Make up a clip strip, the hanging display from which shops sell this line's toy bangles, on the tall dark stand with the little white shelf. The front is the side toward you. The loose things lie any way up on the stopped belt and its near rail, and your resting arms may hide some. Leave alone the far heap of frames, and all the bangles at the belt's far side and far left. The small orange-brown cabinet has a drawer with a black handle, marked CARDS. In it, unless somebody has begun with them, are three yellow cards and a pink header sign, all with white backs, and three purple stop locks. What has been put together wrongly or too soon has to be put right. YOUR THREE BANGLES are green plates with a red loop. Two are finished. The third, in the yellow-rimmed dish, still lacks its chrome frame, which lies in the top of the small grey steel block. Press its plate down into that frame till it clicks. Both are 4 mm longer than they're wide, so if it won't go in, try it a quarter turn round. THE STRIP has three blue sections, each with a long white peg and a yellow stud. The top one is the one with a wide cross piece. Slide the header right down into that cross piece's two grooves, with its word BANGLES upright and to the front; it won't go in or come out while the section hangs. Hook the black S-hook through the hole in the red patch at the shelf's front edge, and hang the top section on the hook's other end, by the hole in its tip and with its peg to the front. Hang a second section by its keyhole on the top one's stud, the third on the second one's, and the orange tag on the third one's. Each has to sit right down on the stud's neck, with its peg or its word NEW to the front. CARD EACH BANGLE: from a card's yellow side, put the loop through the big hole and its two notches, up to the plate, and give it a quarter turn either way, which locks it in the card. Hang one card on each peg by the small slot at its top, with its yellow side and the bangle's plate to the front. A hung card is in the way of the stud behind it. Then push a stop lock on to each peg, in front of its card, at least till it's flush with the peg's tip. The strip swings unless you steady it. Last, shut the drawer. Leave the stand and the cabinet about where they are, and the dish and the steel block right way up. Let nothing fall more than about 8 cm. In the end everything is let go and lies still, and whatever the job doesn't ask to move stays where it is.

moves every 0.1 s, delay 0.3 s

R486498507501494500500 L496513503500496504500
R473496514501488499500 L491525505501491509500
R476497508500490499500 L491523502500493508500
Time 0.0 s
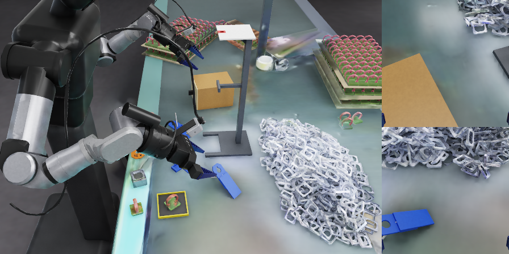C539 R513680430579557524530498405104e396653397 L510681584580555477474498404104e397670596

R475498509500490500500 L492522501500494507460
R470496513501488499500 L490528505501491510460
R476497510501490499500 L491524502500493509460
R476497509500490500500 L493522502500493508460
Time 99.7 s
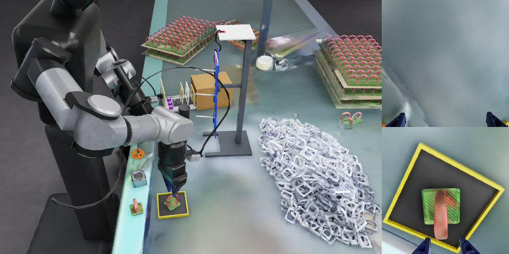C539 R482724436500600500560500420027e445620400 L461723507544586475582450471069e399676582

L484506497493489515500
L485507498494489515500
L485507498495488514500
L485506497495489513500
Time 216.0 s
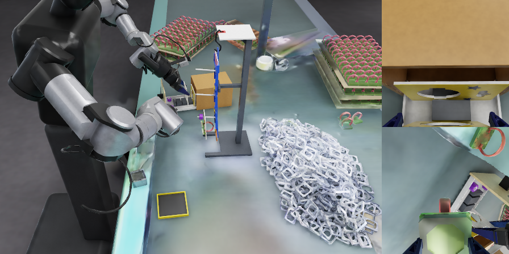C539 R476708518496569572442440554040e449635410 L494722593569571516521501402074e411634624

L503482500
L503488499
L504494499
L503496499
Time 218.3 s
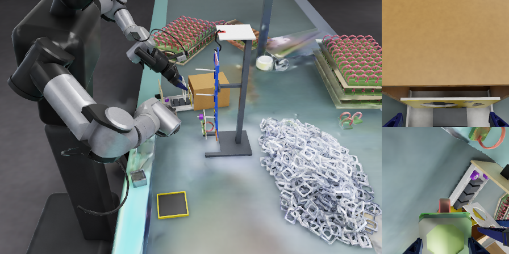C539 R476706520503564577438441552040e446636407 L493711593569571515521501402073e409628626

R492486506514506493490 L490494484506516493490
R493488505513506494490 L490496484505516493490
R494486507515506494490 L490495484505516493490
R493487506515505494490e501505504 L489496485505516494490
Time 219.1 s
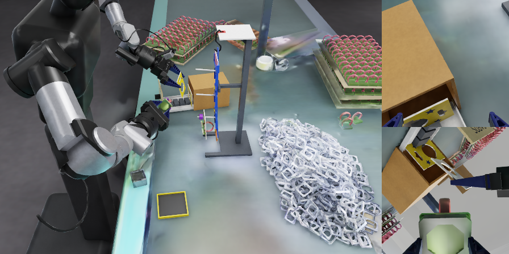C539 R472693525528523593431437536040e435645404 L488701578584553487475517405073e402621629

L492495487505516493490
L492495486506516493490
L492495486506516493490
L492494486506516492490
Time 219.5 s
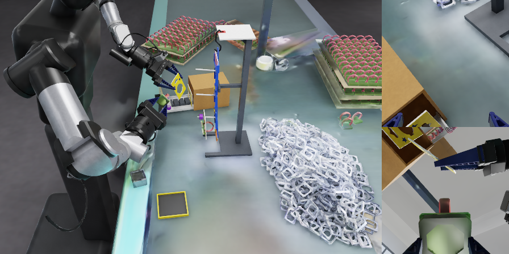C539 R470691526529510595428437529040e435649406 L485699571584545470455528415073e398619630

L492495487506516492490
L492495486505516493490
L492495486506516493490
L492494486506516493490
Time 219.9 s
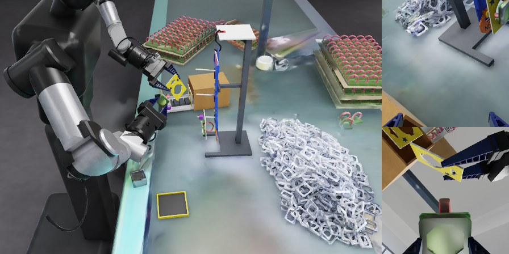C539 R470691526529510595428437528040e436649407 L481696564580538453440541431073e397618630

L492495485506516493490
L492495485506516492490
L492495486506516493490
L492495486506516493490
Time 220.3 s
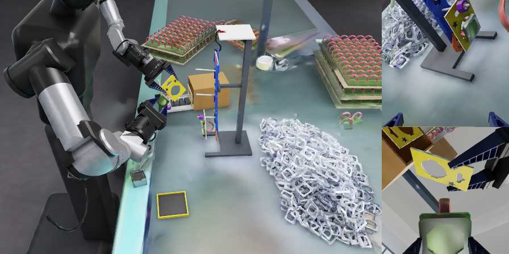C539 R470691526529510595428437528040e436649407 L477694557570535438431553451073e398616630

L493494485506517492490
L493494485506517492490
L493494486506516492490
L493495487505515493490
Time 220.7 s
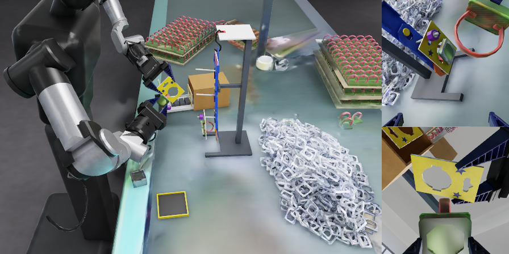C539 R470691526529510595428437528040e436649407 L473691549556533424428564474073e402614630

L494495489504512494490
L496496492504509495490
L498498496502505498490
L498498497502505498490
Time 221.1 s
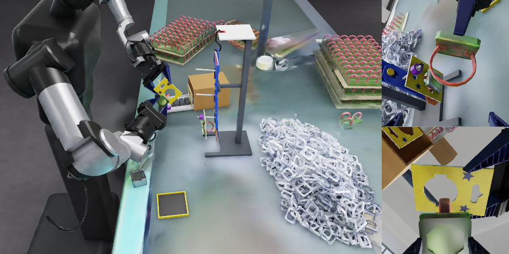C539 R470691526529510595428437528040e436649407 L470689543542534416431572494073e406613629

L497498496502506497490
L498498496502505497490
L498498496502505498490
L498498495502505498490
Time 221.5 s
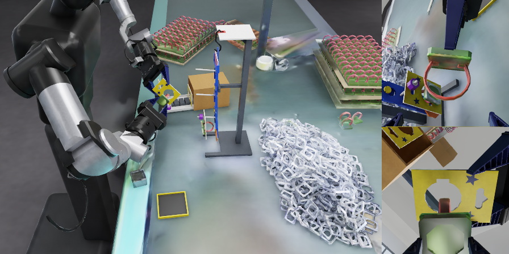C539 R470691526529510595428437528040e436649407 L469688541536535414434575503073e408612629

L498498496502505498490
L499499498501503499490
hold
hold
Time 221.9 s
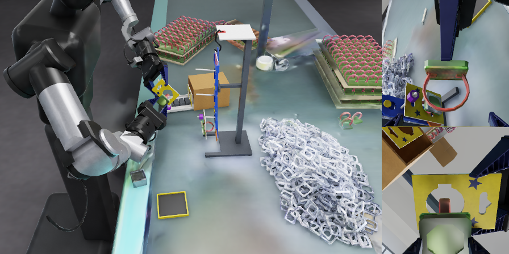C539 R470691526529510595428437528040e436649407 L468688539531536412437577509073e409612629

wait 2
R501500505
R502501509501500499490
R504501511
R505501511
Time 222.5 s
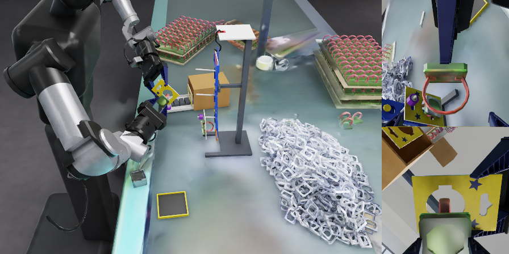C539 R470691527529510595428437528040e436649407 L468687539530536412437577510073e410612629

R505500511
R505500511
R505501510
R504501508
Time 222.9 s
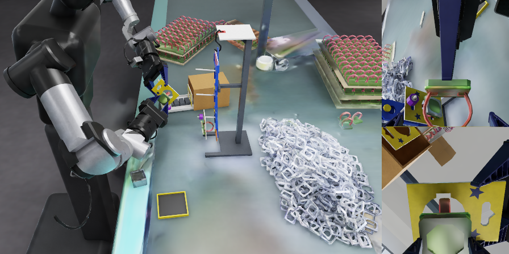C539 R471691532529508595427437528040e437652411 L468687539530536412437577510073e410612629

R503501506
R502500503
R503500503
R503501505
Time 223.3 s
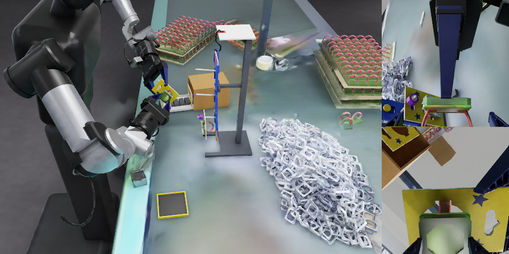C539 R472692535529508595427437528040e437654413 L468687539530536412437577510073e410612629

R503500507
R503500505
R502500502
hold
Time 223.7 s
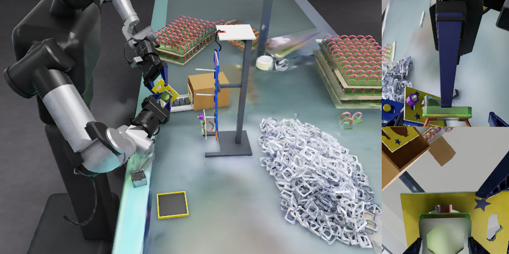C539 R473692537529508595427437528040e438654415 L468687539530536412437577510073e410612629

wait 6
R500500500505501514490
R500500500509503529490
R498499501510503532490
R499500500511503532490
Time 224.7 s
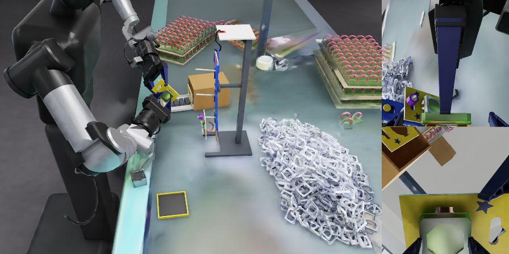C539 R474692538529508595434430527040e438655415 L468687539530536412437577510073e410611629

R499500499511503532490
R499499499510503532490
R499499499510502532490
R499499499510502532490
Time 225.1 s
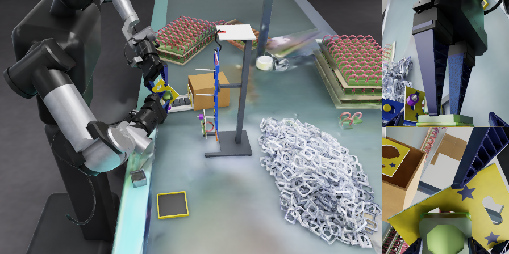C539 R474692538530508595477404515040e439654415 L468687539530536412437577510073e410611629

R499500499510503531490
R499500499510503531490
R499500499510502532490
R500499499510502532490
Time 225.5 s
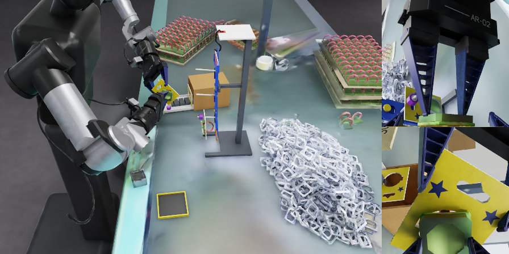C539 R474692538530508595526404500040e440653414 L468687539530536412437577510073e410611629

R499499497505502518514
R498500494501500503505
R498500495500500500540
R500502497499500500540
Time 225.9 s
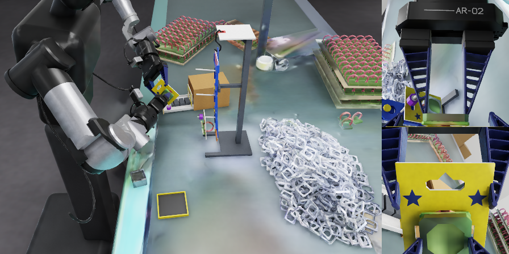C539 R473691538530509595562423488043e440651414 L468687539530536412437577510073e410611629

R499500499500500500528
R500500499500500500508
hold
hold
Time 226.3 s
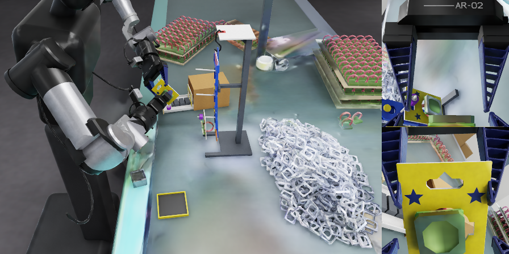C539 R473691537530509595562423488087e440651413 L468687539530536412437577510073e410611629

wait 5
R502500504
R503500508
R503500510
R502500506
R502500505
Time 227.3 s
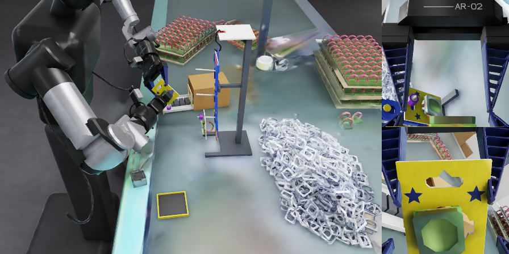C539 R473692538530509595562423488087e440651413 L468687539530536412437577510073e410611629

R502500506
R503499507
R503500507501499499500
R502499506
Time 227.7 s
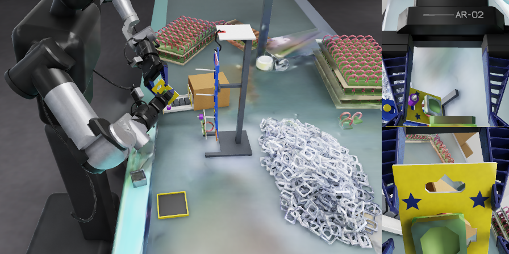C539 R474692540530509595562423488087e441652415 L468687539530536412437577510073e410611629

R501501503500500500474
R500500501500500500474
R500500501500500500485
R500499501500500500488
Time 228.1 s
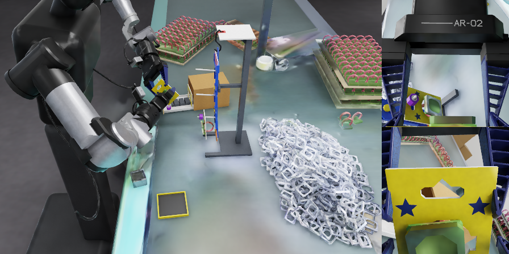C539 R475692542529508595562422487076e442652417 L468687539530536412437577510073e410611629

R500499501500500500488
R500499501500500500488
hold
hold
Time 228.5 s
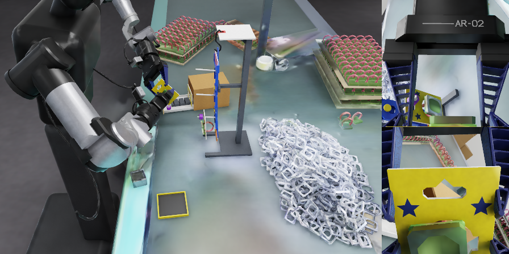C539 R475692542529508595562422488073e442653417 L468687539530536412437577510073e410611629

hold
hold
L499500500500500500514
hold
L500500499500500500496
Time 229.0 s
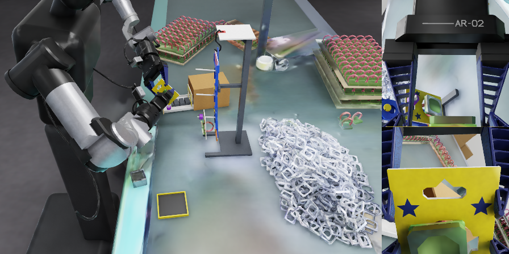C539 R475692542529508595562422488073e442653417 L468687539530536412437577510073e410611629

L501500500500500500488
L500500500500500500492
hold
hold
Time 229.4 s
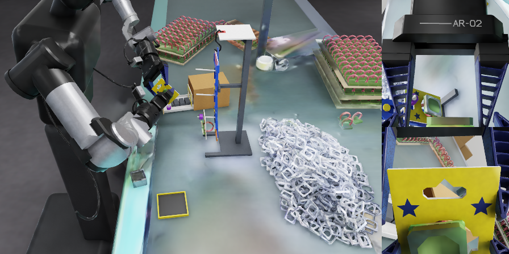C539 R475692542529508595562422488073e442653417 L468687539530536412437577510075e410611629

hold
L500500500500500500510
L500500500500500500510
L500500500500500500507
hold
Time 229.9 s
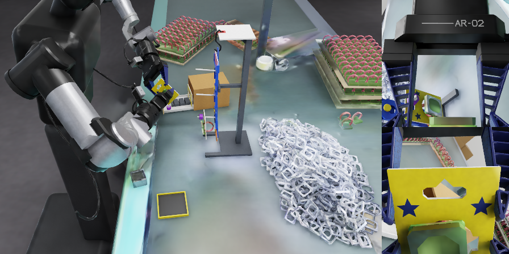C539 R475692542529508595562422488073e442653417 L468687539530536412437577510077e410611629

hold
hold
hold
L496494512
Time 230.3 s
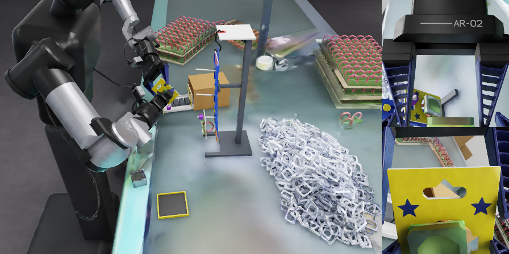C539 R475692542529508595562422488073e442653417 L468687539530536412437577510084e409610629

L492489525
L494492530505498498500
L496495529510497496500
R506499493504505505490 L499497521514497495500
R513497486508510510490 L502500516517496494500
R514496483510512512490 L502501513517498494460
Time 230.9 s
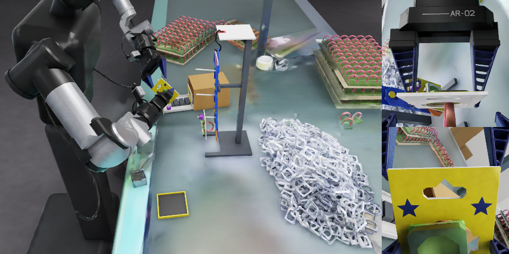C539 R475692542529508595562422488073e441653417 L465684550533541415439578514084e406601628

R514495483511512511490 L501503514517499495460
R513496483510511511490 L503505515517500495460
R514496483510511511490 L502508515517501496474
R514495484511512512490 L503510516518502497486
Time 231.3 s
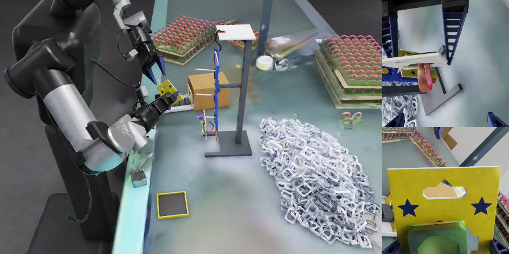C539 R481690536543501590570436467073e437655415 L466685558541559430445577533052e403590627

R513495484510512512490 L503510516518503498500
R513494485510511511490 L504511516517504499500
R513494485511511511490 L504513517517505499500
R513495485511512512490 L505515517517507500500
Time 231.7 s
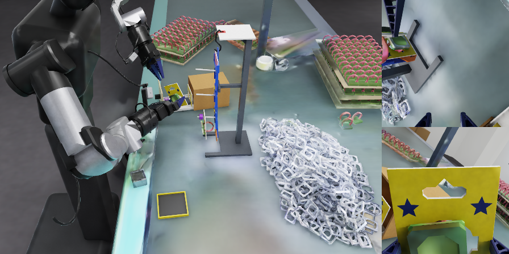C539 R487689529558498581572455447073e432658414 L467690565542574447450567555026e402587625

R513494485511512512490 L505516517516508502500
R513493485511511511490 L505518518515508505500
R513494485511511511490 L505520519514508506500
R513494485510512511490 L506520519512509508500
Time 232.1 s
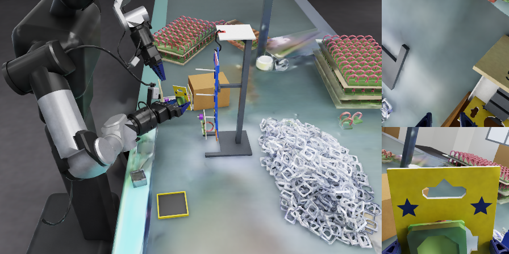C539 R493687522572498569567476430073e428660413 L468697573536586465456549575026e404590626

R513494485510512511490 L506521519510510510500
R507495492507506506490 L508521518508509512500
R501497499 L508521518506508513500
L508522517504508514500
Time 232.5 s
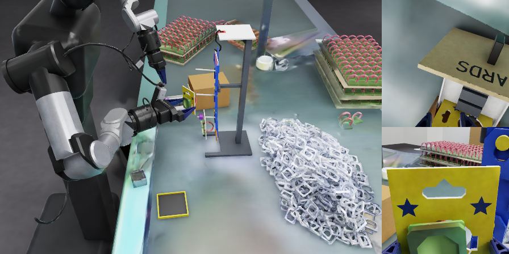C539 R499685515583502556556498417073e425662413 L468707582519596478463528589026e410600627

L507523516503506515500
L505513509502502509500
L505511508502502508500
L502514508502504510500
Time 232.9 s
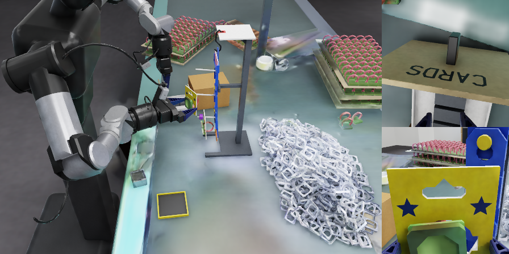C539 R500684514584502555555501416073e424662414 L469717588494598484470514594026e419613626

L504514507502503509500
L503509505502501506500
L502507504501501505500
L501507504501502505500
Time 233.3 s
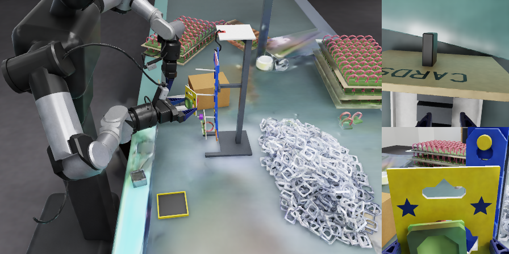C539 R499684514584502555555501416073e424662414 L470722592481597487474508596026e426621622

L502507503502502505500
L502505503502502504500
L502505503501501503500
L502505503501501503500e512499492
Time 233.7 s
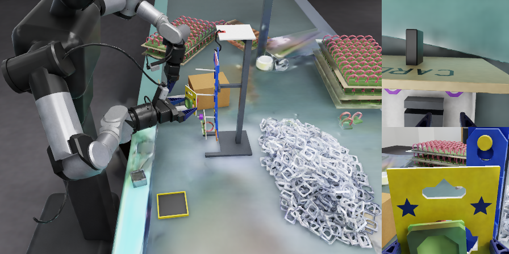C539 R499684514584502555555501416073e424662414 L470725593473596490476504597026e431625619

L501505502501501504500e514498491
L502504503502501503500
L501502501
hold
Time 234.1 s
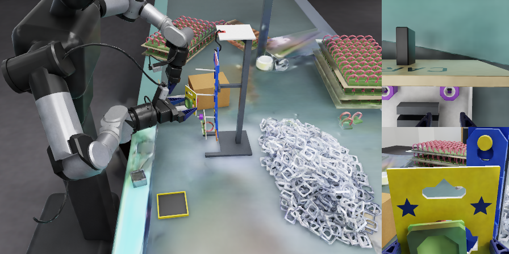C539 R499684514584502555555501416073e424662414 L470727594468594492478501598026e435627616

hold
hold
R505501500500501500490
R510502500500502500490
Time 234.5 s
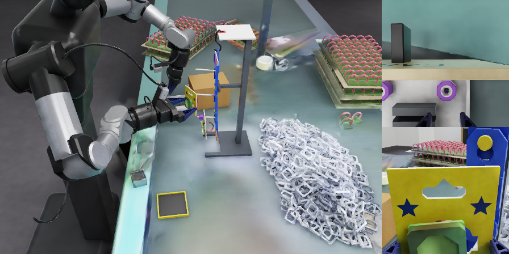C539 R499684514584502555555501416073e425663414 L470727595467594493478500598026e437627614

R514503499499504499490
R515502499499505499490
R515502500500506500490
R515502500500506500490
R510501500499504500490
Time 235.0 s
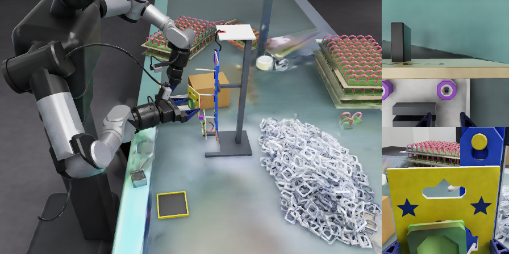C539 R504685515586502551551501414073e425664417 L470727595467594493478500598026e437627614

R508501499499504499490
R508501499500504499490
R508501499500504500490
R508501499500504500490
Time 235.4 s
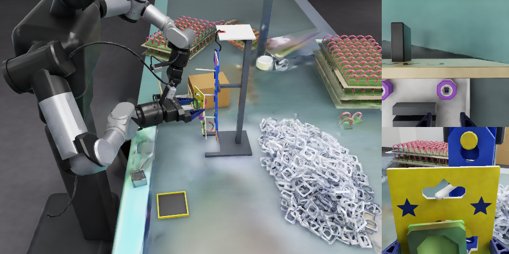C539 R508686515589501545545500411073e426666422 L470727595467594493478500598026e437627614

R505500500
R504502499
R505504499499502500490
R503503500
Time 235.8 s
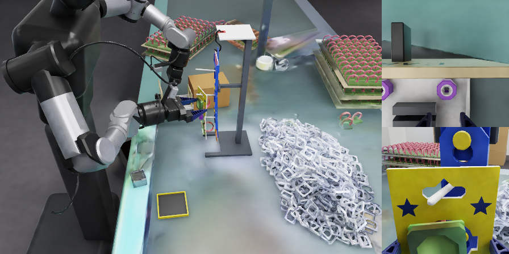C539 R510686515591501541541501409073e426668425 L470727595467594493478500598026e437627614

hold
R501501499
hold
hold
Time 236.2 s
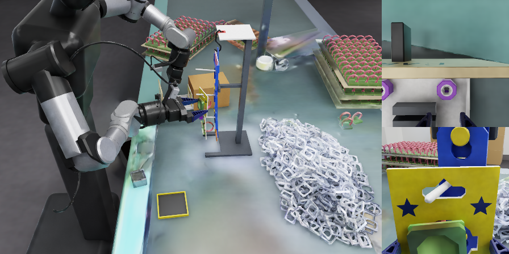C539 R511687515592501539539501408073e426668426 L470727595467594493478500598026e437627614

hold
hold
R501499500500500500514
R501500500500500500512
R500500500500500500508
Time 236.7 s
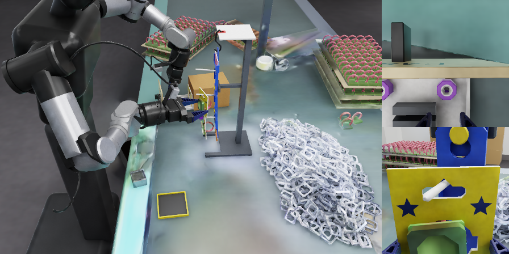C539 R512687515592502539539501408073e426668426 L470727595467594493478500598026e437627614

hold
hold
hold
hold
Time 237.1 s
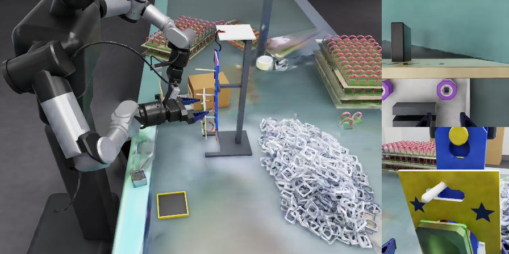C539 R512687515592502539539500408084e427668426 L470727595467594493478500598026e437627614

hold
hold
hold
hold
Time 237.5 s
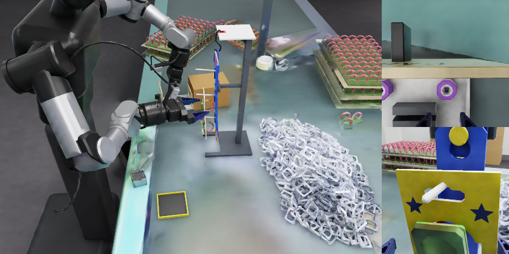C539 R512687515592501539539500408084e427668426 L470727595467594493478500598026e437627614

hold
hold
hold
hold
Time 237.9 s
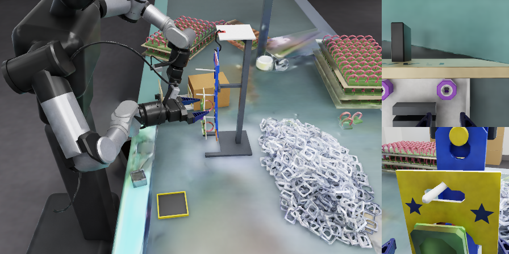C539 R512687515592501539539500408084e427668426 L470727595467594493478500598026e437627614

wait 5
L498507500
L495513499
L493515499500501500500
L495510500
L497508500
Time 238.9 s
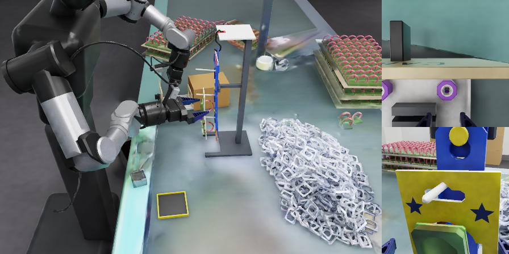C539 R512687515592501539539500408084e427668426 L470730594467594493478500598026e437628614

L497508500
L497507499e503497499
L498504500e504495499
L499502502
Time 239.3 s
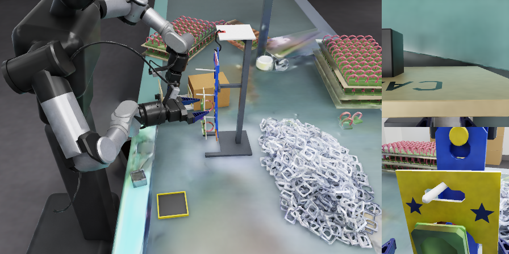C539 R512687515592501539539500408084e427668426 L468734594467594493479500598026e437629614

L499504501
L498505501
L498505500
L499503500500500500483
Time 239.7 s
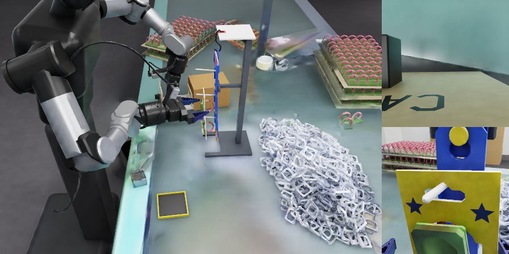C539 R512687515592501539539500408084e427668426 L468735594467594493479499598026e438629613

L499501500499500500483
L499501500500500500489
L499501500500500500490
L500501501500500500490
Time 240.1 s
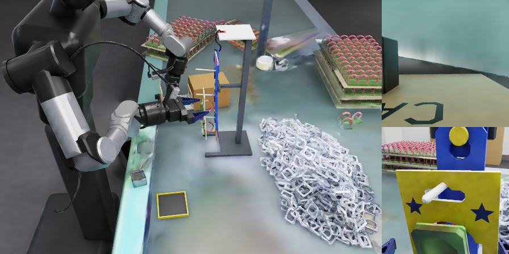C539 R512687515592501539539500408084e427668426 L467736594467594493479500598019e438630613

hold
hold
hold
hold
